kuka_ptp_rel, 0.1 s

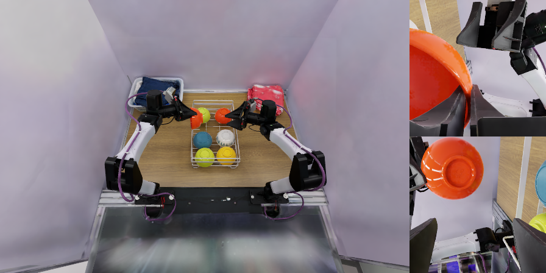R joints 10 83 53 9 -52 67, 335 -84 251, 42 88 -21, 1 -23 -97, 70. L joints -10 82 67 -8 52 -60, 338 90 299, 42 -88 -24, -9 -31 95, 6. Camera -165 49 952, 49 -1 -87, -1 -100 1

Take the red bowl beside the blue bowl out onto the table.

R: PTP_REL {A1 0.37, A2 1.56, A3 3.44, A4 -4.36, A5 1.69, A6 -3.85}
L: PTP_REL {A1 0.91, A2 0.67, A3 2.63, A4 -5.29, A5 -2.07, A6 5.12}
L: GRIP(0.0)
